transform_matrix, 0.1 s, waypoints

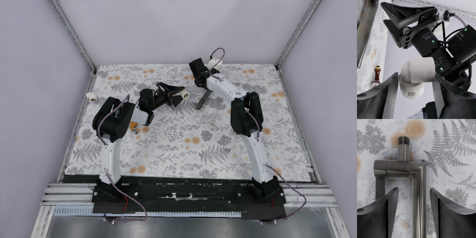R 556 -128 66, 65 -41 -63, -53 -85 0, 48. L 453 24 128, 62 -79 -2, 18 12 98, 49. Camera -108 17 853, 49 2 -87, 1 -100 -2
right matrix: 0.537 -0.533 0.654 0.556 -0.337 -0.846 -0.412 -0.128 0.773 0.001 -0.635 0.066; gripper: 0.048
left matrix: 0.766 0.180 0.618 0.453 0.606 0.121 -0.786 0.024 -0.217 0.976 -0.016 0.128; gripper: 0.049

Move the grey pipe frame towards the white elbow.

right matrix: 0.553 -0.528 0.644 0.555 -0.329 -0.849 -0.413 -0.136 0.765 0.017 -0.643 0.043
left matrix: 0.771 0.178 0.612 0.453 0.601 0.117 -0.791 0.024 -0.213 0.977 -0.017 0.128; gripper: 0.006
